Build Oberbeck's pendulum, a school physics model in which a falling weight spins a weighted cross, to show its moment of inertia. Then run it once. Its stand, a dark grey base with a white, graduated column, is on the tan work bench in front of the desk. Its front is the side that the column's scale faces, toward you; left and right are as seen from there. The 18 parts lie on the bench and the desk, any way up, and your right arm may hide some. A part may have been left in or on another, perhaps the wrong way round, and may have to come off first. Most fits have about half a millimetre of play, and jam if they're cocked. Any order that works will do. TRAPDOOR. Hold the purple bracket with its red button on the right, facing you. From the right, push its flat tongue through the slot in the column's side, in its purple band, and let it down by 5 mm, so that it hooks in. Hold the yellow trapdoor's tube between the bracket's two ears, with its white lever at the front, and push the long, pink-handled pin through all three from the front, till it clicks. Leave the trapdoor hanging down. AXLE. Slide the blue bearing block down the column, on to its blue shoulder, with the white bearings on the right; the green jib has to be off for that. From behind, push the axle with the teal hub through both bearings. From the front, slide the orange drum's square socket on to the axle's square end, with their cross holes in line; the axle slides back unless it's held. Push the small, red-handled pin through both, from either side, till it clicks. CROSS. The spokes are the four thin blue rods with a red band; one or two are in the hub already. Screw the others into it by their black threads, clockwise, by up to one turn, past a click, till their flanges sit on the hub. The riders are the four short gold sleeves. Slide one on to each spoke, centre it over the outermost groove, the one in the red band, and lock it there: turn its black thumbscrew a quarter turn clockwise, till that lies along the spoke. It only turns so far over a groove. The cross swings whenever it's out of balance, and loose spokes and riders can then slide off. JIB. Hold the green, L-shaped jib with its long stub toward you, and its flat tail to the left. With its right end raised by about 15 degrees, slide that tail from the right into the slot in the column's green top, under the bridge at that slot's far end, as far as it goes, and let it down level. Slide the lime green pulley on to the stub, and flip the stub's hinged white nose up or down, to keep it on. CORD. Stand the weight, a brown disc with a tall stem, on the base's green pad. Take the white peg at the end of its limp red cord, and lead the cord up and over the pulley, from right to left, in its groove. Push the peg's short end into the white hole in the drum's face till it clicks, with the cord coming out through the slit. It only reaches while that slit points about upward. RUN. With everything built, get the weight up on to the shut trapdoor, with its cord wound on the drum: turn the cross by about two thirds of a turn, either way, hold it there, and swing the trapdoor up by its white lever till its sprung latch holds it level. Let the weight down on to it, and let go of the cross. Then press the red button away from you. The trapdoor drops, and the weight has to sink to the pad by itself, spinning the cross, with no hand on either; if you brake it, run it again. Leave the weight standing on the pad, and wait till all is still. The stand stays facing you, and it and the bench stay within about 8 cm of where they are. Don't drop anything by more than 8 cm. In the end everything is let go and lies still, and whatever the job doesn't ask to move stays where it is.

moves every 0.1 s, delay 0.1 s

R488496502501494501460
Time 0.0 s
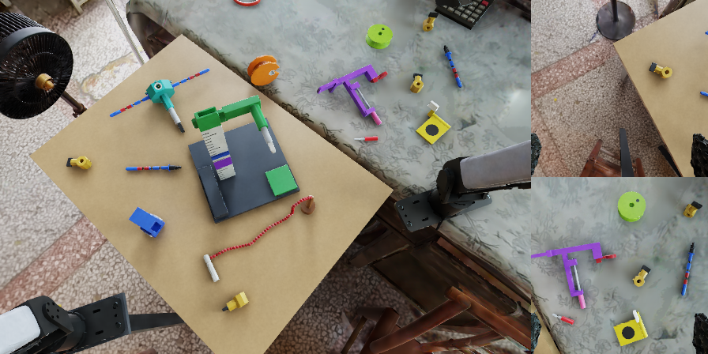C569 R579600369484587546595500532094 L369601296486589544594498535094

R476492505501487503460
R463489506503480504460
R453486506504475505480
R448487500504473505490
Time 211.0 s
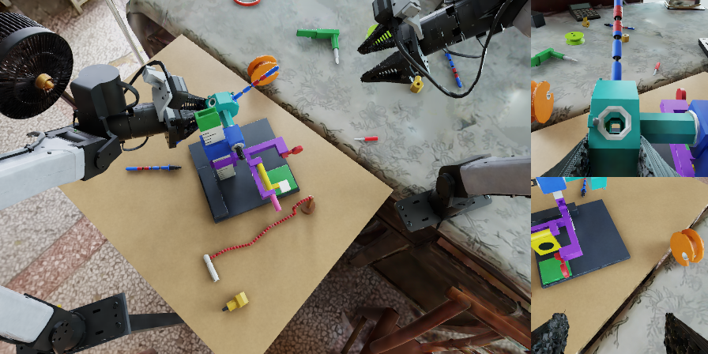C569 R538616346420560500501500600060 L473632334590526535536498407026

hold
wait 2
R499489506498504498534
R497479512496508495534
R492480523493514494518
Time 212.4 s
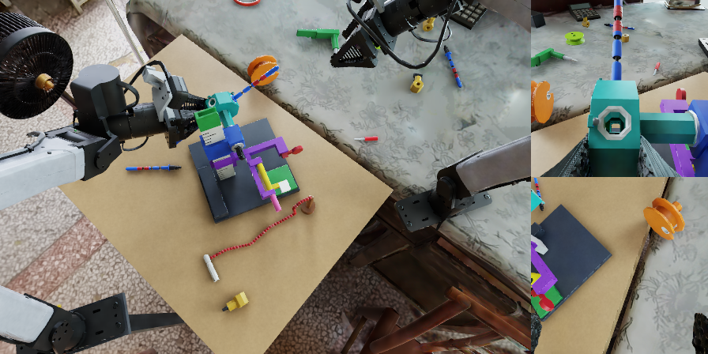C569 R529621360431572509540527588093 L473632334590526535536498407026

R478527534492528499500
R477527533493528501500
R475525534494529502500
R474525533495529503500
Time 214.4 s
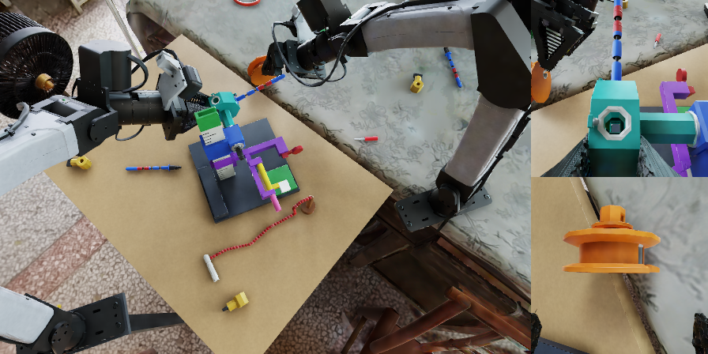C569 R503657375442577526581550531093 L473632334583547530535498406026

R490502513506503502500 L499500499499498504500
R491499513506503502500 L499501499499498503500
R492497513506503502500
R492497512506503502500
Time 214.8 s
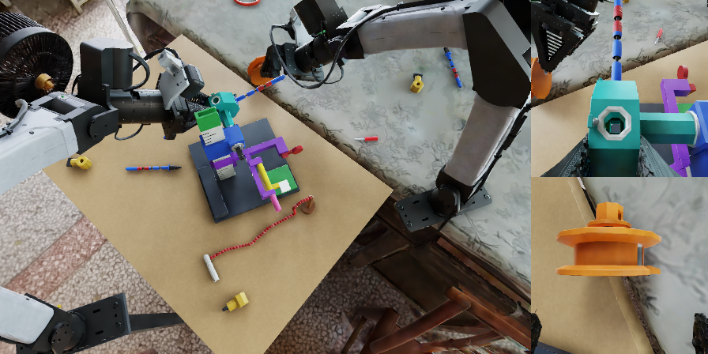C569 R502658375442577526581550531093 L473632334581549531537498407026

R493497512506503502500
R493497512506503501500
R494498510505502501500
R495497507504501501500
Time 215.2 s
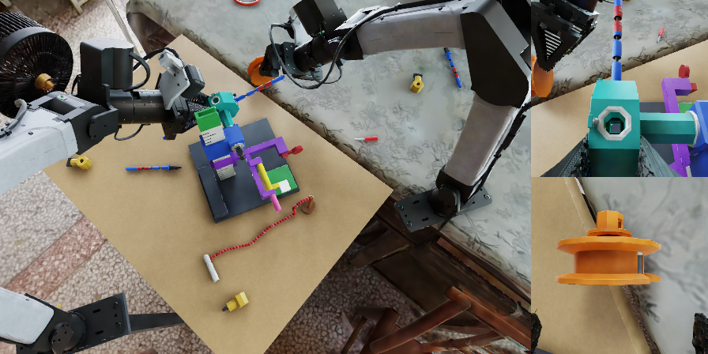C569 R502659377442576529581550531093 L473632334581550532537499407026

R496495506503501501500
R497495504
R498496502
R498497501
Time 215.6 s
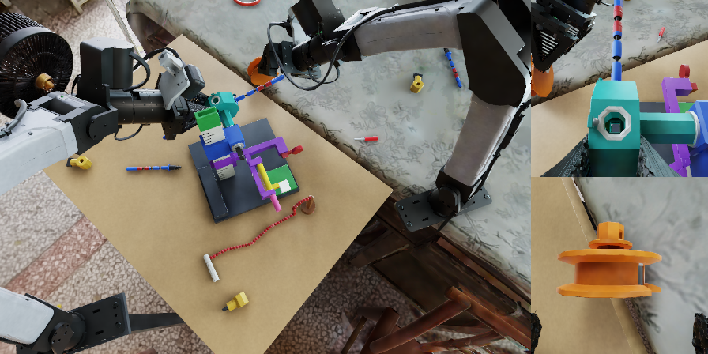C569 R501658378442575532581549531093 L473632334581550532537499407026

hold
hold
hold
R501501499
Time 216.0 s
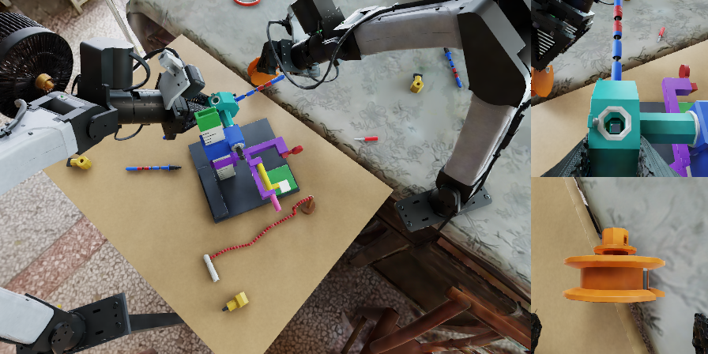C569 R500657379442575532581549531093 L473632334581550532537499407026

R501501499
R501501499
R501501499
R501501499
R501501499
R501501499
R501501499
R501501499
R501501499
R493504503501500501500
R487507507502500503500
R486507507502500503500
R486507507502500503500
R487504507502500503500
R487503508502500502500
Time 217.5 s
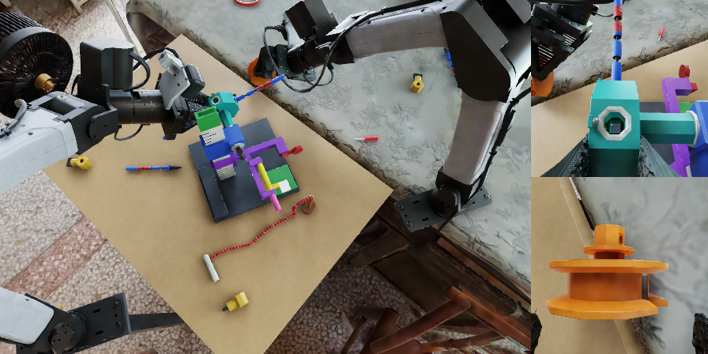C569 R498662380442575531581549531093 L473632334581550532537499407026

R491502506502500502500
R492502505
R493502504
R492504504
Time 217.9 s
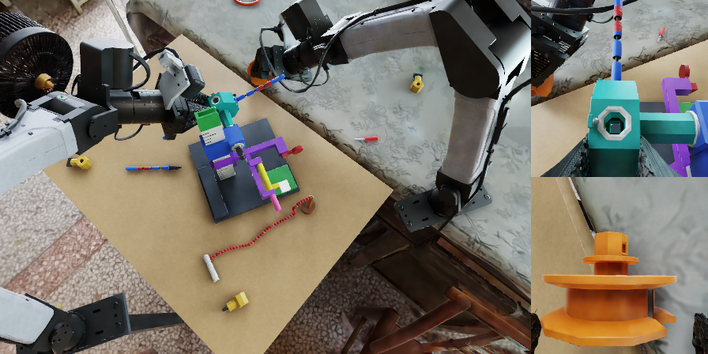C569 R496664380442575531581549531093 L473632334581550532537499407026

R492503504
R492502504
R492502505502501501500
R493500505
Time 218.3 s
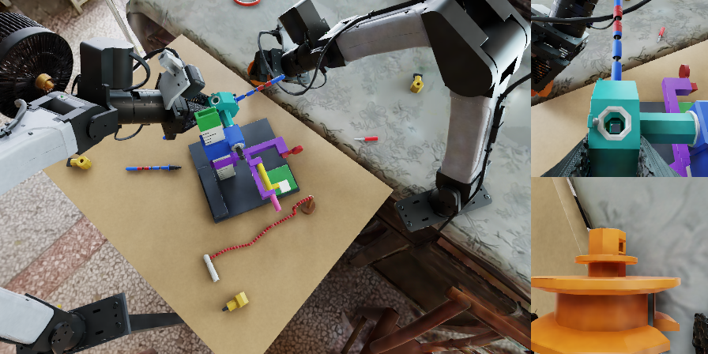C569 R495666380442576530581549531093 L473632334580550532537499407026

R494499505
R497498504
R498498504
R498498504
R498498504
R497498504
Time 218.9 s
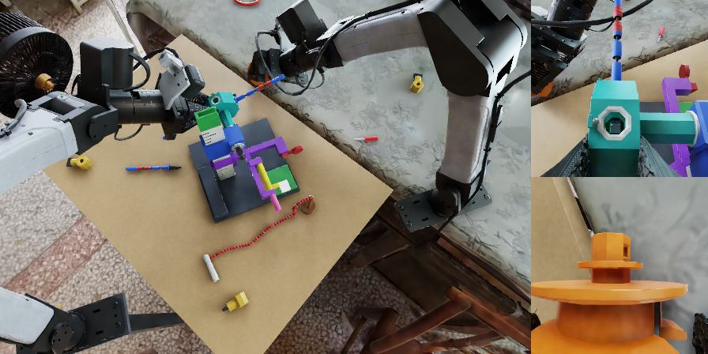C569 R494666381442576531581549531093 L473632334580550532537499407026

R498499503
R498499502
hold
hold
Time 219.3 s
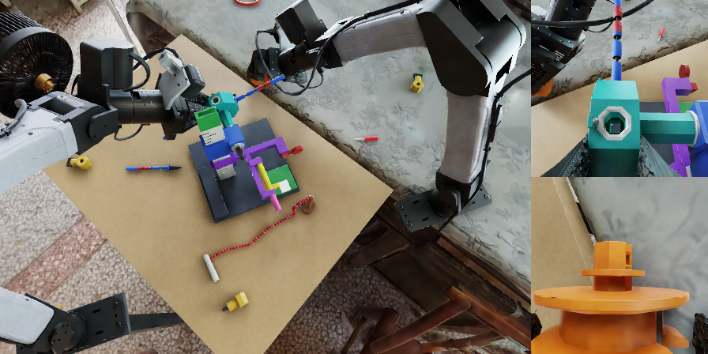C569 R494666382442575532581550531093 L473632334580550532537499407026

hold
R500501499500499500495
R500501499500500500495
R500501499500500500490
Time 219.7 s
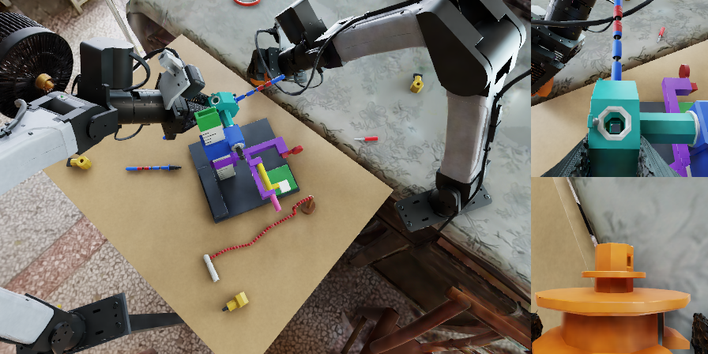C569 R494666382442574532581550532089 L473632334580550532537499407026

R501501499499500500490
R501501499499500500490
R501501499499500500490
R501501499499500500490
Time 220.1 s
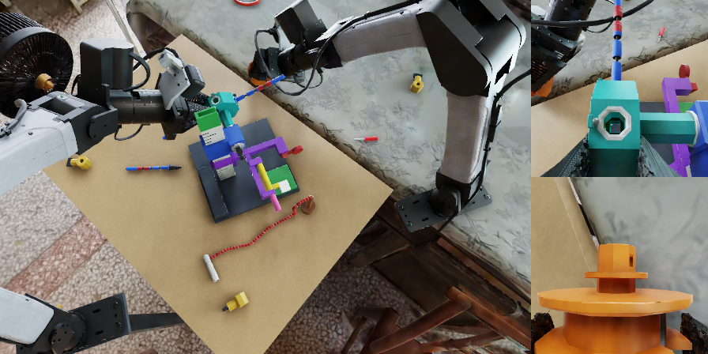C569 R494666382441574532581550532077 L473632334580550532537499407026

R501501500499500500490
R501501499499500500495
R501501499499500500495
R501501500499500500495
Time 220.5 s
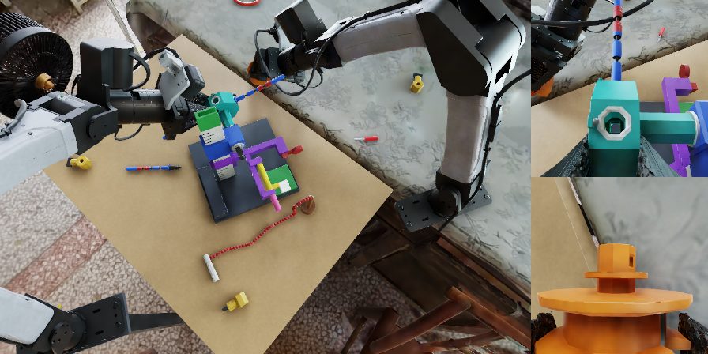C569 R494666382441574532581550532075 L473632334580550532537499407026

R501501500500500500505
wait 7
R504495497499500499500 L498501504501499501500
R506489494498500498500 L496501509502497501500
R508479492497500497500 L496501508502496501500
R510468490496500496500 L496501508501497501500
R509454491496500496500 L496501508502497501500
R505440494498500497500 L496501508502497501500
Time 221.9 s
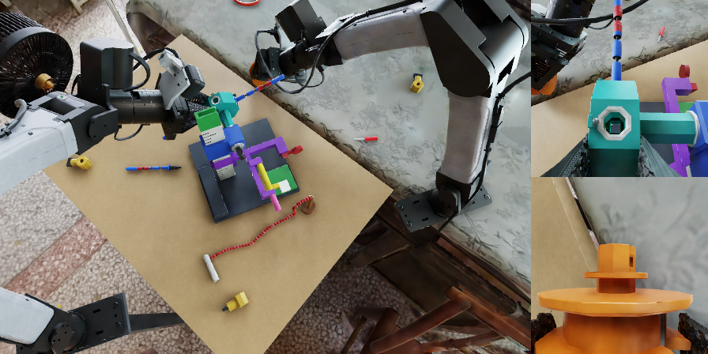C569 R496664380445578529583547529075 L473632334580550532537499407026

R501437498 L496501508502497501500
R501435494501501499500 L496501508502497501500
R503439489 L496501508502497501500
R504441485500501497500 L496501508502497501500
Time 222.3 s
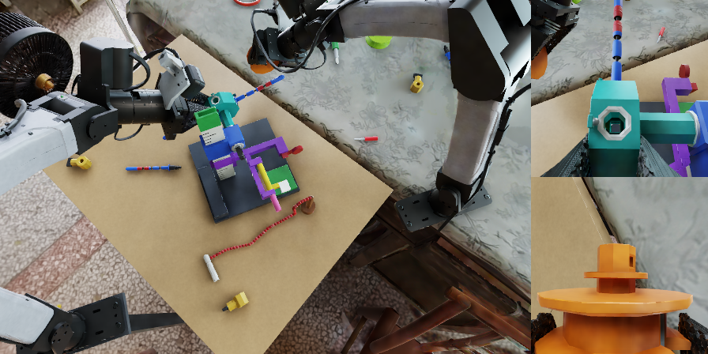C569 R494650381446579529584547528075 L473632334580550532537499407026

R503439478501501497500 L496501508502497501500
R504438473502501496500 L497501507502497501500
R506440470502502496500 L497501507502497501500
R508443467502502496500 L498501506
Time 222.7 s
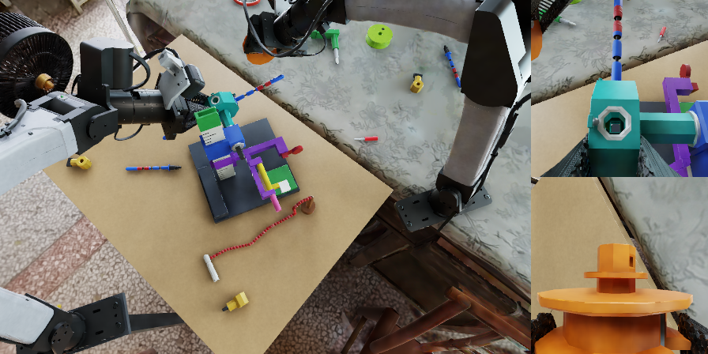C569 R493637375448581528585544529075 L473632334580550532538498407026

R511447464503503495500 L498501505
R512451463503503495500 L499500505
R513453460504503495500 L499500504
R515455459505503495500 L500500504
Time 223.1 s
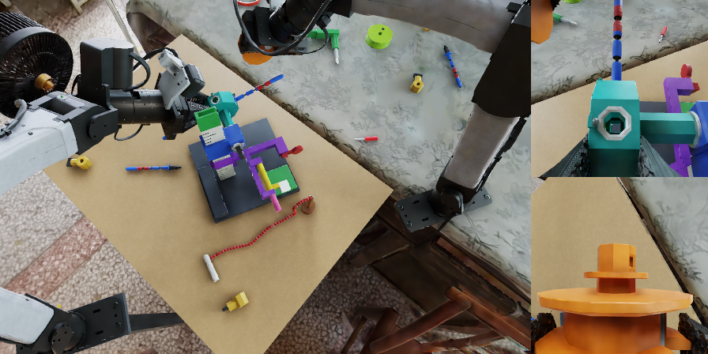C569 R492627365452583529587540529075 L473632335580551532538498408026

R517458460505503495500 L500500504
R518459459506503495500 L500500504
R519461459506504496500 L499500504
R519467470506504497500 L500500503
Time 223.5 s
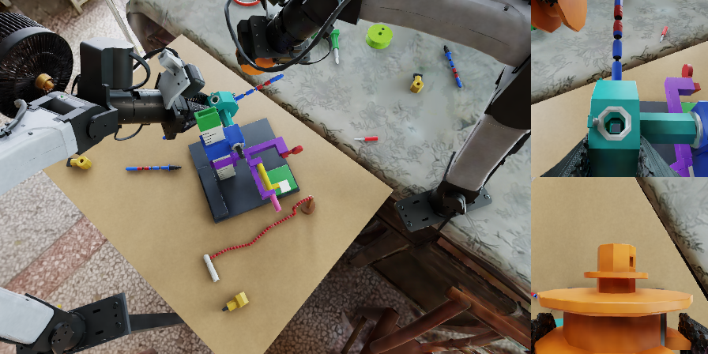C569 R493620352457585531589534531075 L473632335580551533539498408026

R522474469506504496500 L500500503
R525479468506505494500 L500500503
R524482469505504495500 L499500503
R523484464505504495500 L500500503
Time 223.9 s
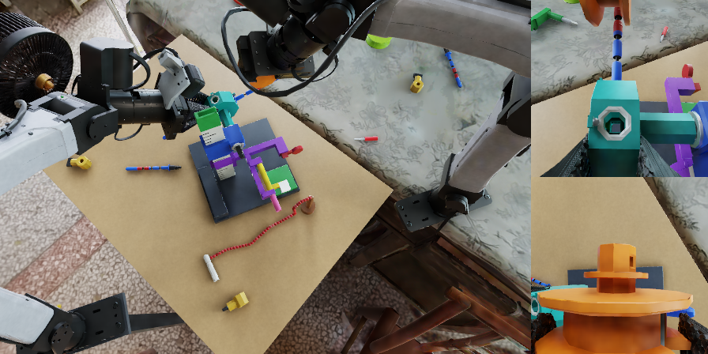C569 R494618341461586533590529532075 L473632335580551533539499408026

R523485464506505496500 L500500503
R522487463507505496500 L500500503
R518494462506504497500 L500500503
R514500466506505498500 L500500503
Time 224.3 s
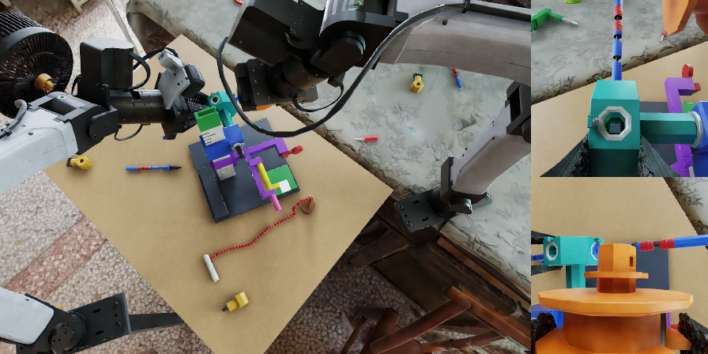C569 R494616327462585536591526533075 L473632335580551533539499408026

R511504466505505498500 L500500503
R511500479505505499500 L499500503
R512503480505505499500 L501500500501501500500
R512509478505505498500 L503499497500502499500
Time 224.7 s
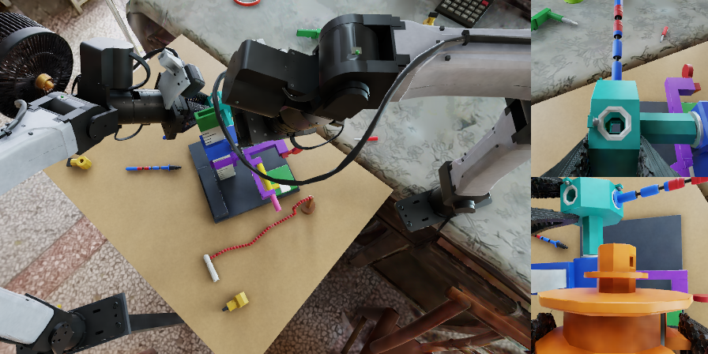C569 R493619317462585537591526532075 L473632335580551533539499408026

R510513469505503498500 L505499494499504499500
R508514465504502500500 L504499494499503499500
R507517468504503500500 L503499495499503499500
R505518470505503500500 L503499495499503499500
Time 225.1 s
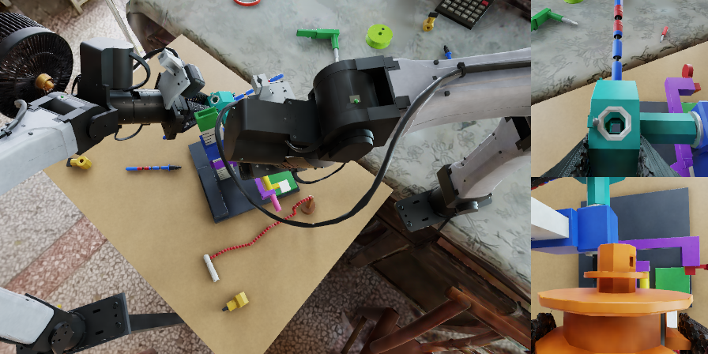C569 R495624303463585537591525534075 L473632335580551533539499408026

R503519472505502501500 L503499495499503499500
R503520475505502501500 L503499495499503499500
R505519481505502501500 L503499495499503499500
R504515486505502501500 L503499495499503499500
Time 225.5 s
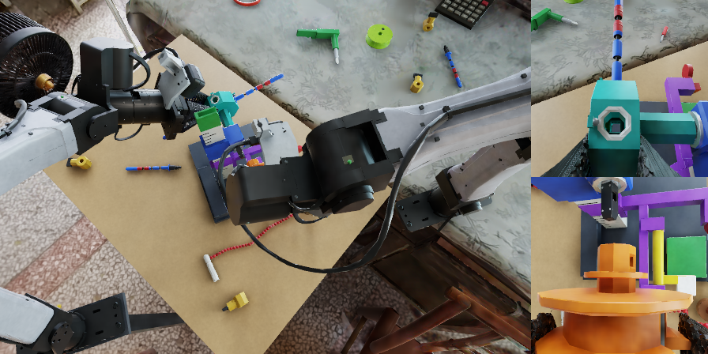C569 R494631292462585536590525536075 L473632335580551533539499408026

R504509493505502501500 L503499496
R501505505506502500500 L502499496
R500502513506502500500 L502499496
R499502517506502500500 L502499496
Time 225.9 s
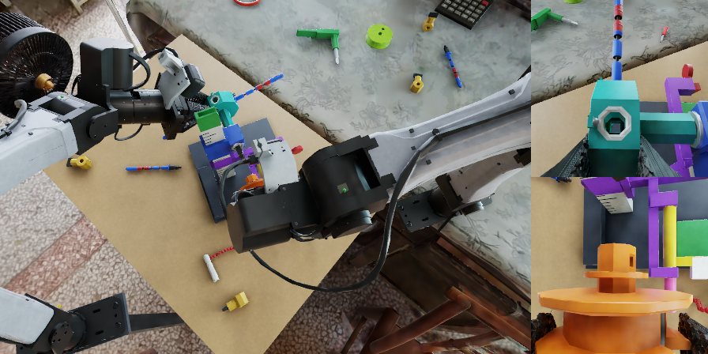C569 R493634289460584536590527535075 L473632335580551533539499408026

R500502517506501499500 L502499496
R501503519506501498500 L502499496
R501503519507500497500 L502499496
R501504518507499497500 L502499497
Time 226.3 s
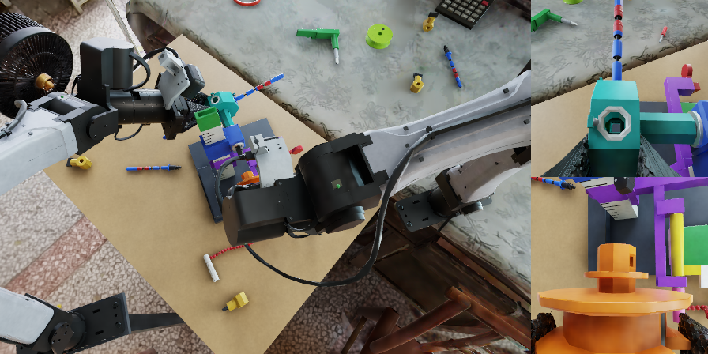C569 R491634291459584537590529534075 L473632335580550532538499408026

R502504517507499497500 L502499497
R504502514506499497500 L502499497
R505501512506499497500 L501499497
R506501510506499497500 L501500497
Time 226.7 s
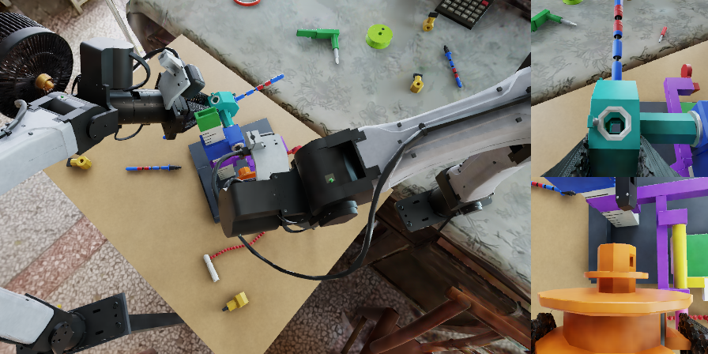C569 R490635293459583537589529534075 L473632335580550532538499407026

R507501510506499497500 L501500497
R507502510506499497500 L501500498
R507502510506499496500
R506499509505500497500
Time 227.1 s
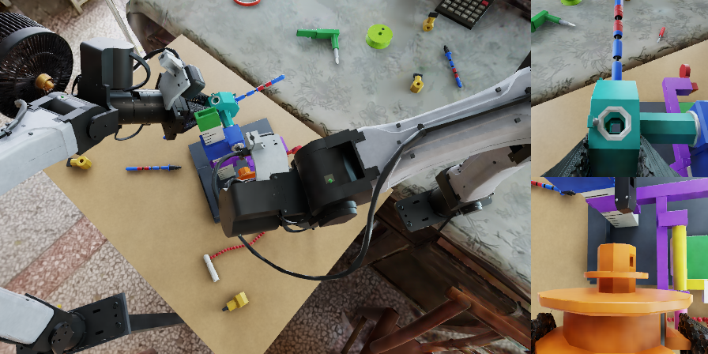C569 R490636294459583538589527536075 L473632334580550532537499407026

R505498507504500498500
R505498505503500498500
R505499503
R504499502
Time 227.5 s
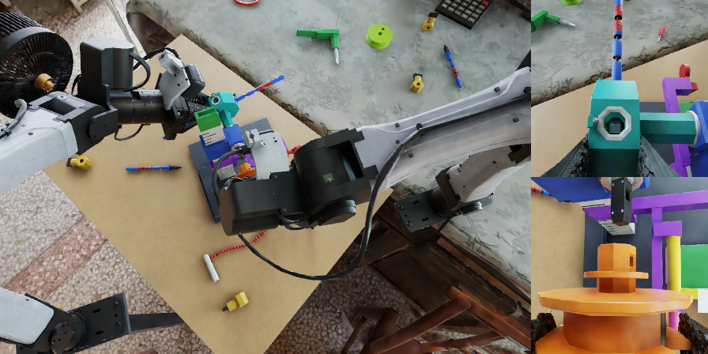C569 R490635295460582541589526537075 L473632334580550532537499407026

R503500501
R502499500
hold
hold
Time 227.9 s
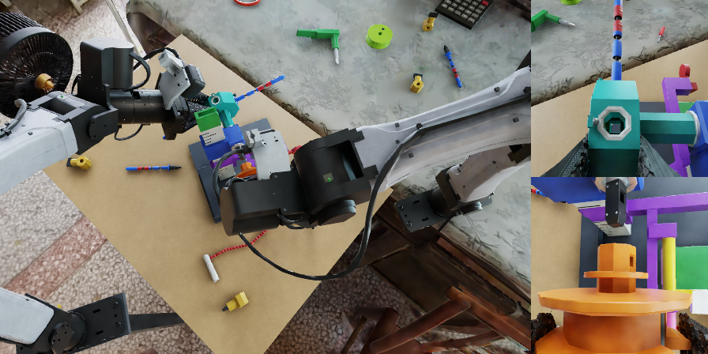C569 R491635295461582542590524537075 L473632334580550532537499407026

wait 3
R498499501
R497499503
R496499505
R495499506
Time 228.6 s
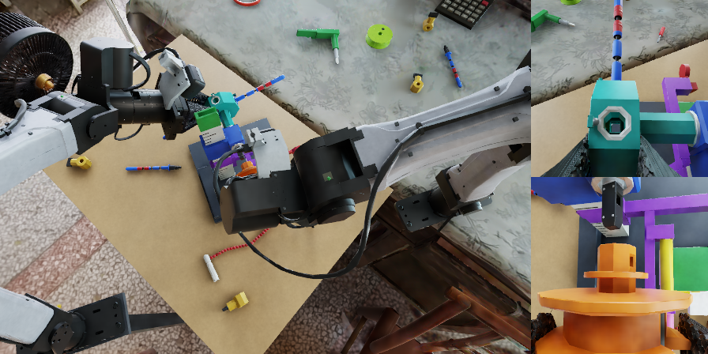C569 R491635297462582542590524536075 L473632334580550532537499407026

R496499503
R496500500
R496500498
R496500497
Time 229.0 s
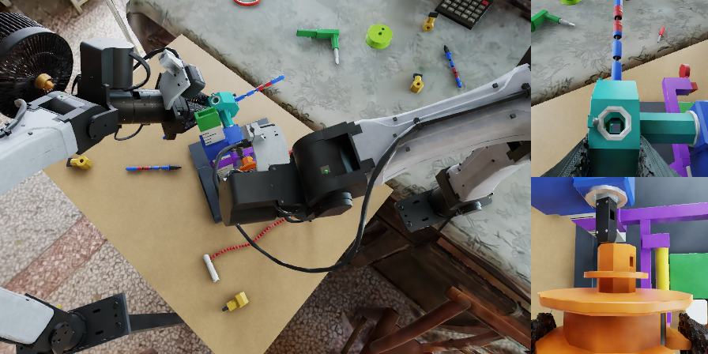C569 R491635298462582543590523536075 L473632334580550532537499407026

R496500497
R496500497
R497500497
R497500497
R497500498
R497500498
R497500498
R498500498
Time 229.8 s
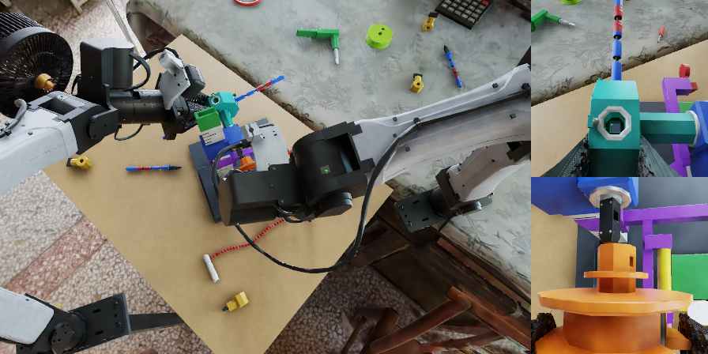C569 R491635298461582542590524537075 L473632334580550532537499407026

R499500498
hold
hold
hold
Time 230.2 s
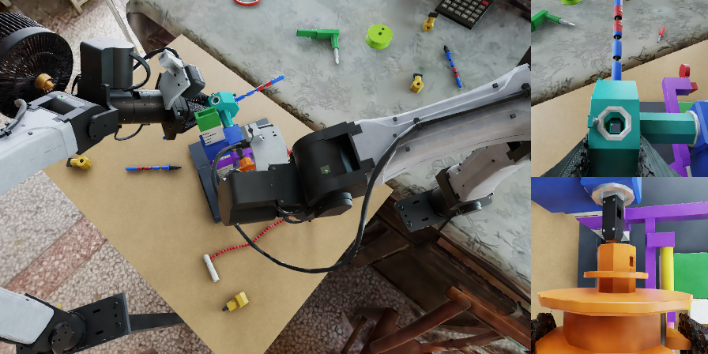C569 R490635298461582542590524537075 L473632334580550532537499407026

R498500501499500499500
R496500503
R496499503
R496500502
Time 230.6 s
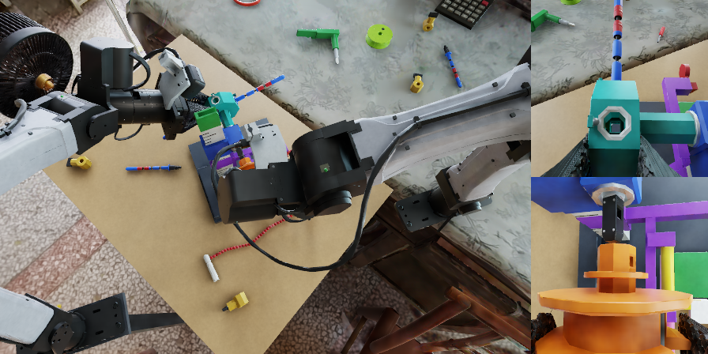C569 R490635298461583541590525536075 L473632334580550532537499407026

R498501500
hold
hold
hold
hold
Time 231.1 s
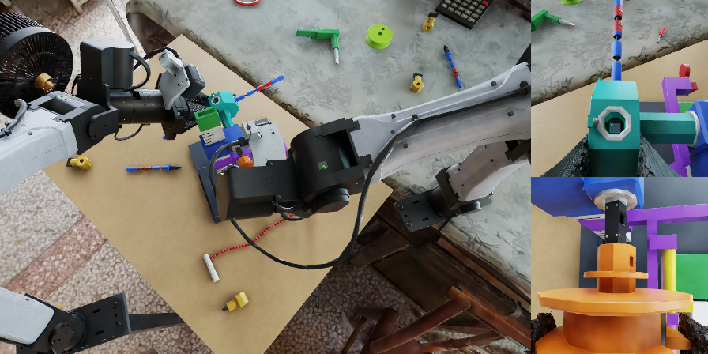C569 R489635298461583541590524536075 L473632334580550532537499407026

hold
hold
hold
hold
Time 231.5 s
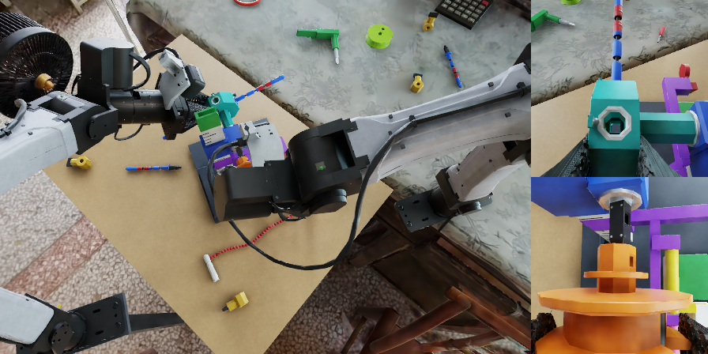C569 R489635298461583541590524536075 L473632334580550532537499407026

R501500502
R500500503
R500499505502500499500
R499497506503501500500
R498496509504502501500
R497496512504502502500
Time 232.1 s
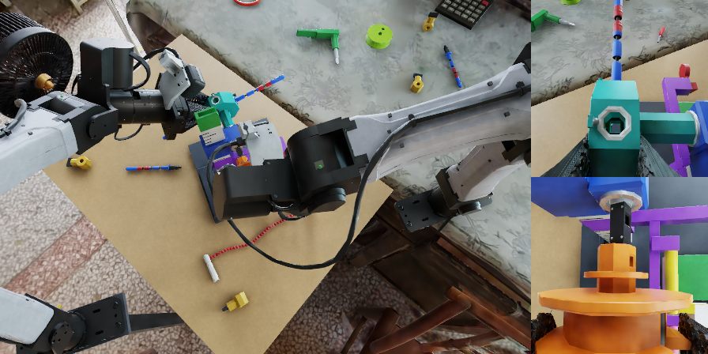C569 R489635298462583540590523537075 L473632334580550532537499407026

R497495514505503502500
R496494516505503503500
R495494516505503503500
R495495513504502503500
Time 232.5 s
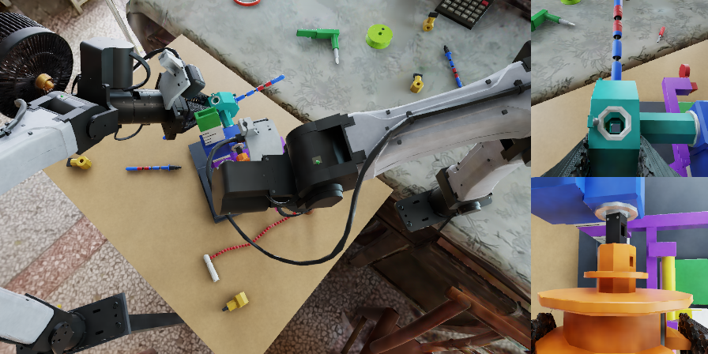C569 R489635300462583541590523536075 L473632334580550532537499407026

R494495512503502503500
R494495512503502503500
R494495513503502503500
R494494513503502503500
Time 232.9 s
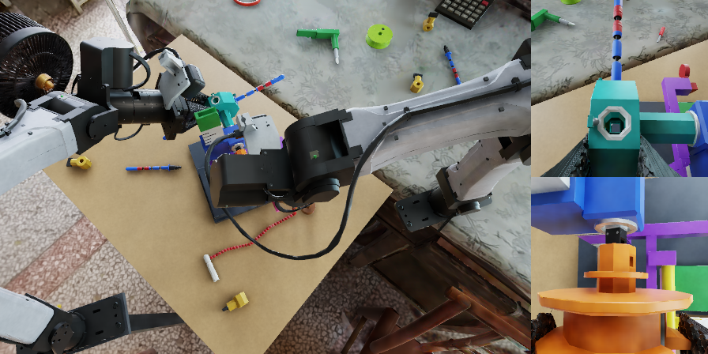C569 R488635302462583542590523536075 L473632334580550532537498407026

R495493514504502503500
R495492515505503503500
R496492514505503503500
R496491516506504504500
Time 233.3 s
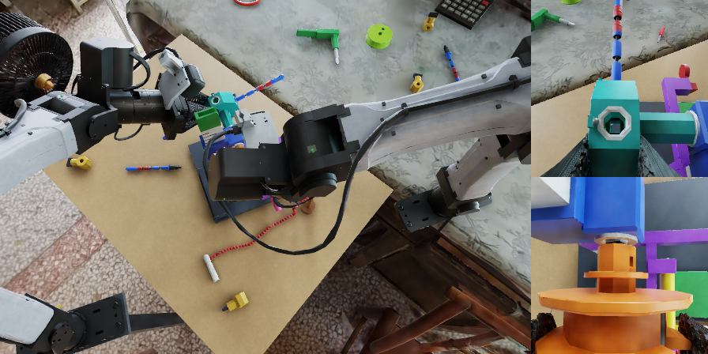C569 R487635304462583542590523536075 L473632334580550532537498407026

R496489517507505505500
R496489517507505505500
R496488519508506506500
R496486522509506506500
R495485524510507507500
R495484527510508507500
R494484528511508507500
R494484530511509507500
R494483532511509508500
R493483533512510508500
R493483535512510508500
R500500500500500500500
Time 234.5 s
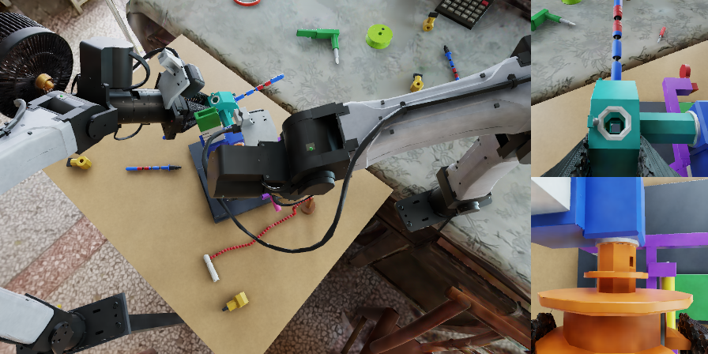C569 R487635304462583542590523537075 L473632334580551532538498407026

L501500498
hold
R500499503
R500499503
R500499503501501500514
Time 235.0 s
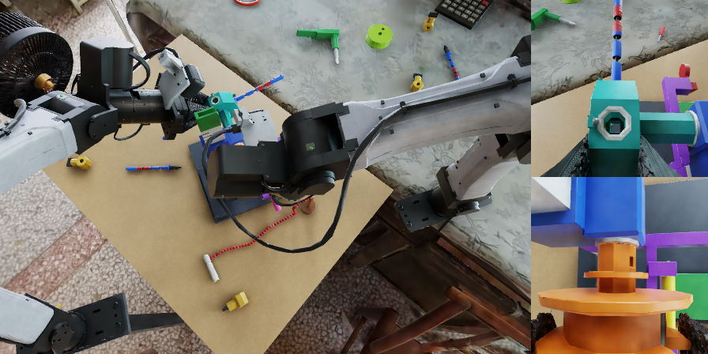C569 R487635304462583541590523537075 L473632334580551532538498407026

R500499503501501500514
R500499502501501500510
hold
hold
